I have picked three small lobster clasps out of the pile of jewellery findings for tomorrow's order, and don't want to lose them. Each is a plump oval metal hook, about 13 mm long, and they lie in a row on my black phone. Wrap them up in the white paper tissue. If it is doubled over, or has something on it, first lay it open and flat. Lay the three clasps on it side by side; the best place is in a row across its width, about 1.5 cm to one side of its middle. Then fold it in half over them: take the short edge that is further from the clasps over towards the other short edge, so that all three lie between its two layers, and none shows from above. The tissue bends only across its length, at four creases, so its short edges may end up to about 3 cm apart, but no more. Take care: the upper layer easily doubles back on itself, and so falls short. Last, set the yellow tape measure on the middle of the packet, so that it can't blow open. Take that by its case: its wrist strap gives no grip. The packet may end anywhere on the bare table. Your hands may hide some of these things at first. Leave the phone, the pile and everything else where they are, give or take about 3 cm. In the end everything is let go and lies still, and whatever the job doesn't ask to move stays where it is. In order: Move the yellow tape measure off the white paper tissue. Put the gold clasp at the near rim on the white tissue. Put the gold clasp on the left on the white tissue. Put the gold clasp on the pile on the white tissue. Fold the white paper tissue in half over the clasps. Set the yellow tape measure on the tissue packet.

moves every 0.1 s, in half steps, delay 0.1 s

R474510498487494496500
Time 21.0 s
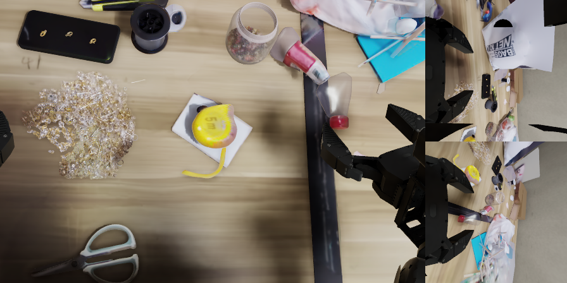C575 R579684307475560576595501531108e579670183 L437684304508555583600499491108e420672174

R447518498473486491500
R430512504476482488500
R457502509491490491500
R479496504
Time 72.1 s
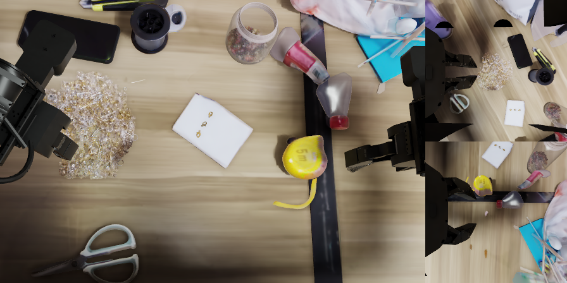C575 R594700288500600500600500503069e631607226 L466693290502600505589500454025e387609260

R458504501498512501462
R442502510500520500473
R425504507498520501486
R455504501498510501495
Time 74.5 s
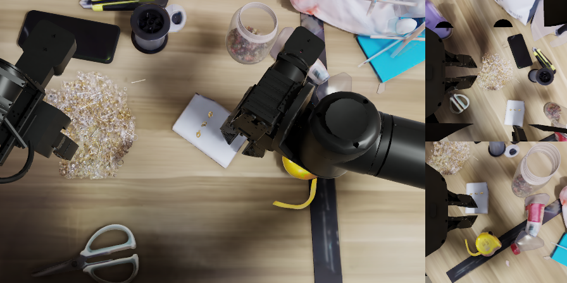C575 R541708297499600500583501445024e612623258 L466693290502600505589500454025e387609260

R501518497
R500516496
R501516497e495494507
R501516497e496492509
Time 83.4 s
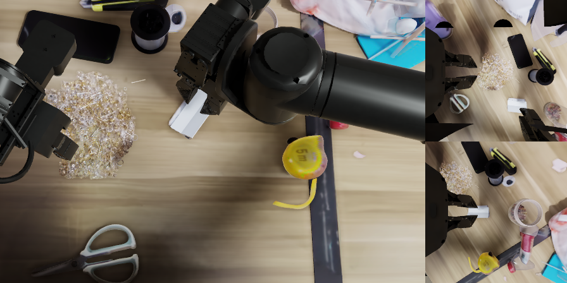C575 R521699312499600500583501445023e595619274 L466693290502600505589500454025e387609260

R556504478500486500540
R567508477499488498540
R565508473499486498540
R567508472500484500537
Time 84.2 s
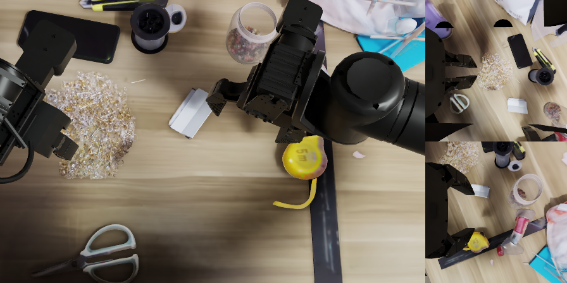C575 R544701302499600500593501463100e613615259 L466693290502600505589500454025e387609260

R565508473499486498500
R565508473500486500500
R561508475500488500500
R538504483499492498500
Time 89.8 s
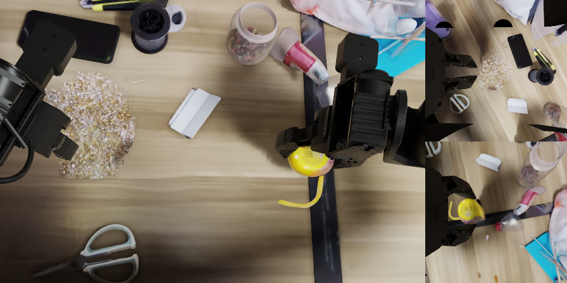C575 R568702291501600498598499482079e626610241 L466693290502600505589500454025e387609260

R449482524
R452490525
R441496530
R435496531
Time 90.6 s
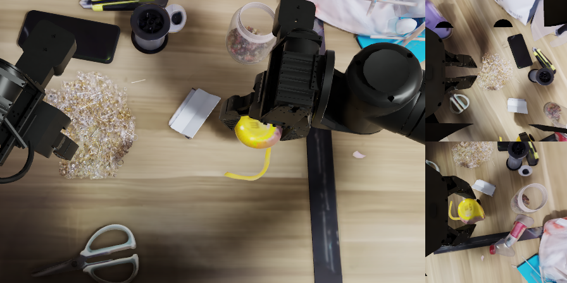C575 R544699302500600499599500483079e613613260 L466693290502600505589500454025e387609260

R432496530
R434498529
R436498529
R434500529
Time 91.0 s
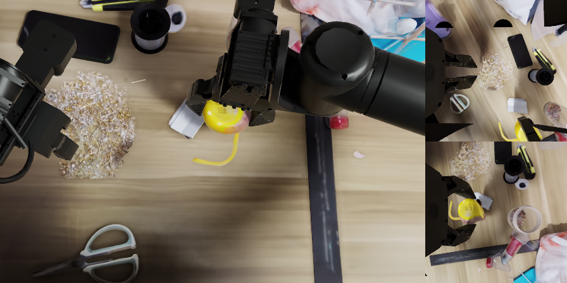C575 R531699307500600499599500483079e603615269 L466693290502600505589500454025e387609260

R438500528
R458510519
R475522513
R489532505
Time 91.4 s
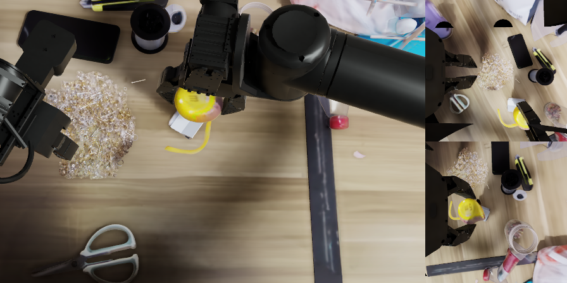C575 R521701312500600499599500483079e594617275 L466693290502600505589500454025e387609260

R497536499
R502524499
R504518498
R505518497
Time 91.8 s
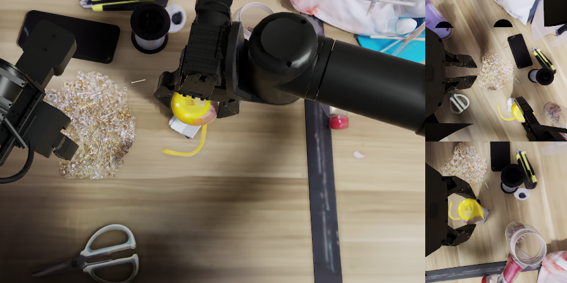C575 R520707312500600499599500483079e592619275 L466693290502600505589500454025e387609260

R505514497
R507510496
R507510496
R511510495
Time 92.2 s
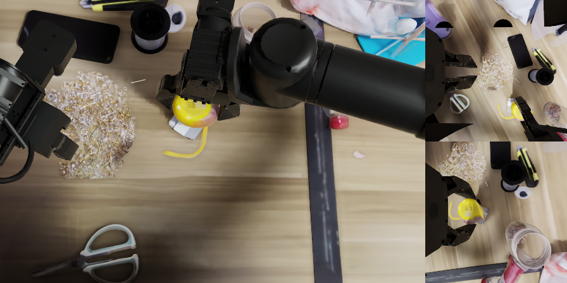C575 R521709311500600500599500483079e593620275 L466693290502600505589500454025e387609260

R509508495
R507508496
R508508494
R506506495
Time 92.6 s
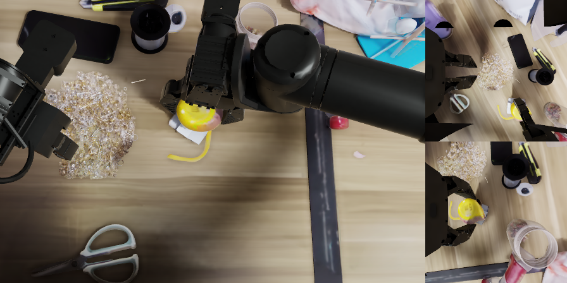C575 R523711310500600499599500483079e594620274 L466693290502600505589500454025e387609260

R504502498
Re501490502
hold
hold
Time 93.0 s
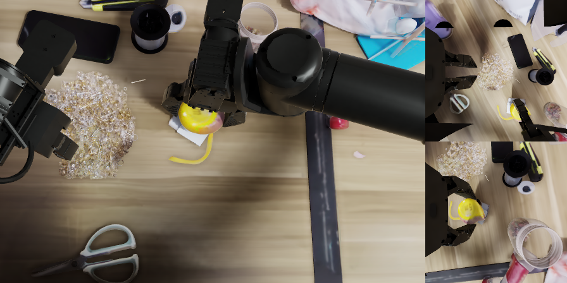C575 R524712309500600499599500483079e595620274 L466693290502600505589500454025e387609260

hold
hold
R498498501500500500522
R498498501500500500522
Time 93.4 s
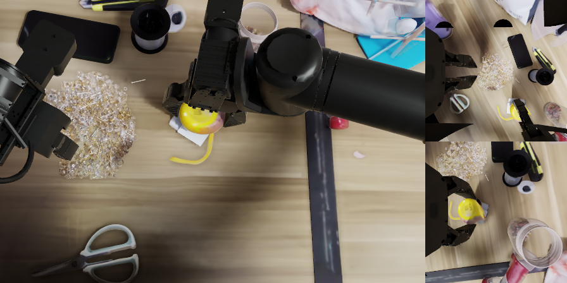C575 R524712309500600499599500483080e595620274 L466693290502600505589500454025e387609260

R499498503500500500518
R500498500500500500508
R500472500
R500446500
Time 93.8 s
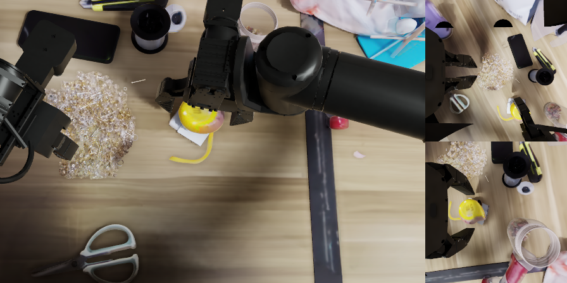C575 R524711309500600499599500483100e595619274 L466693290502600505589500454025e387609260

R498430505
R498428505
R498428505
R498428505
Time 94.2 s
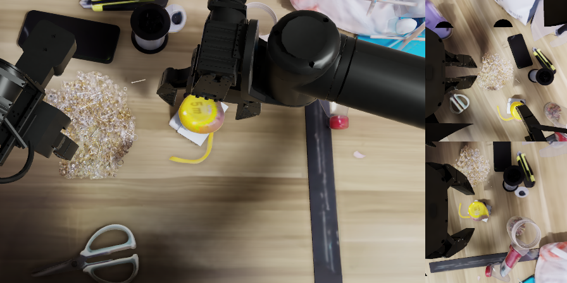C575 R524698309501600499599499483100e597614274 L466693290502600505589500454025e387609260

R498456505
R500484504
hold
hold
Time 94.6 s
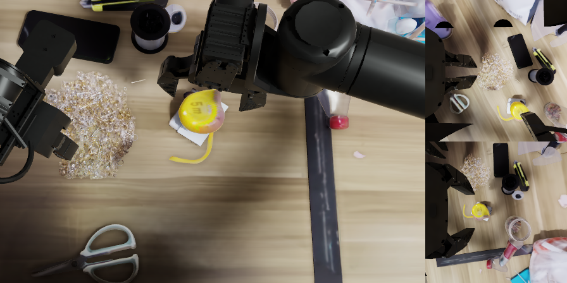C575 R524690310500600500599500483100e598611273 L466693290502600505589500454025e387609260

hold
hold
hold
hold
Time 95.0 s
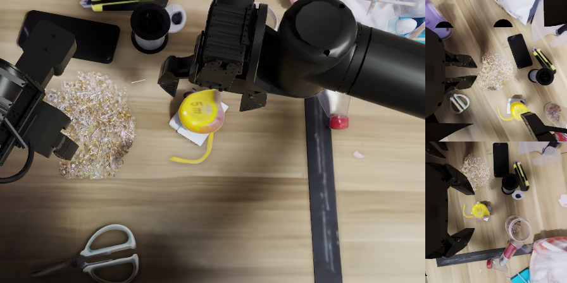C575 R524690310500600500599500483100e598611273 L466693290502600505589500454025e387609260

hold
hold
hold
hold
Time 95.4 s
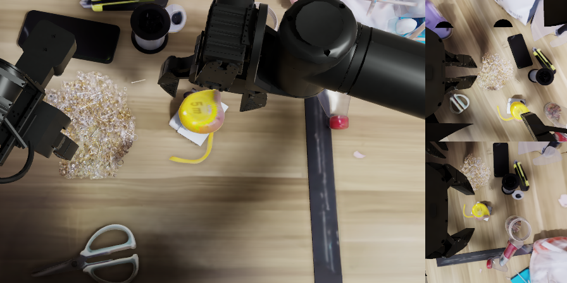C575 R524690310500600499599500483100e598611273 L466693290502600505589500454025e387609260

hold
hold
hold
hold
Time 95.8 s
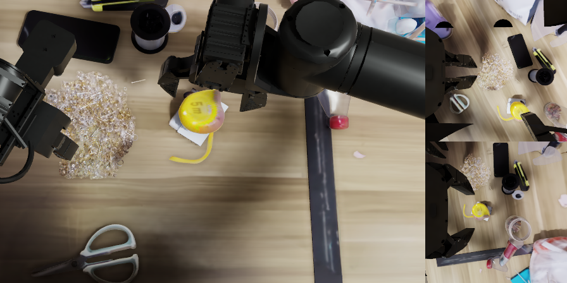C575 R524690310500600499599500483100e598611273 L466693290502600505589500454025e387609260

done
